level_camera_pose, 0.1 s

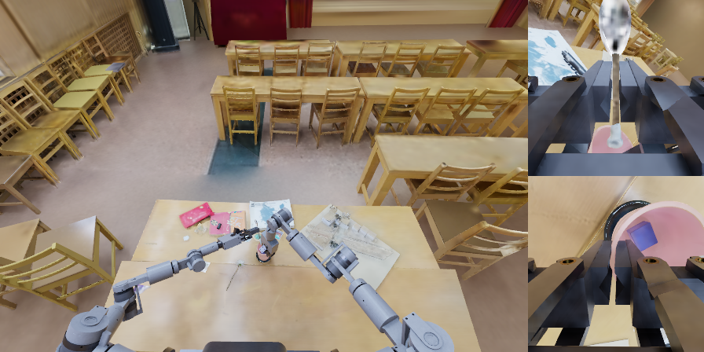R -1 1250 580, -6 99 8, -59 -10 80, 3. L -64 1155 667, 84 20 50, 51 -62 -60, 6. Camera 1370, -1 73 68, 100 2 0
R500813395494599508441490580003 L484789417584520550551438440006

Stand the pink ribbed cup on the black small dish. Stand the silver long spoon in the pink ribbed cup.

R500813395494600508441490580000 L485789417584516551550440437000
